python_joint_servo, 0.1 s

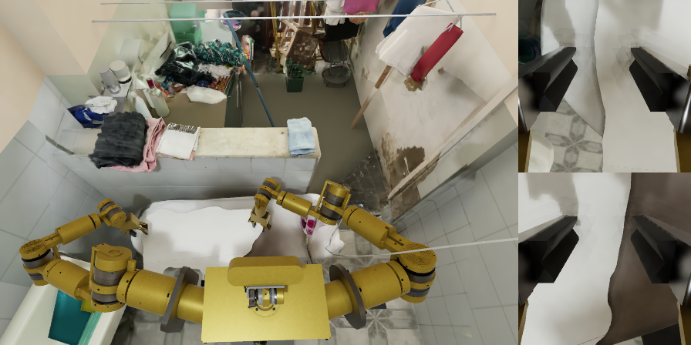R joints -32 107 29 -33 41 82 86, 346 5 35, 2 2 -100, -44 -90 -3, 44. L joints 53 13 -20 -102 -70 62 -56, 334 618 30, 0 0 -100, 20 -98 0, 46. Camera -116 15 1458, 48 -1 -87, -3 -100 0
right.servo_j([-0.551, 1.869, 0.513, -0.568, 0.722, 1.438, 1.507])
right.gripper.move(0.044)
left.servo_j([0.933, 0.232, -0.348, -1.776, -1.215, 1.083, -0.971])
left.gripper.move(0.046)

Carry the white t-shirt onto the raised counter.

right.servo_j([-0.555, 1.867, 0.515, -0.556, 0.721, 1.427, 1.504])
right.gripper.move(0.046)
left.servo_j([0.926, 0.249, -0.344, -1.764, -1.207, 1.087, -0.972])
left.gripper.move(0.048)
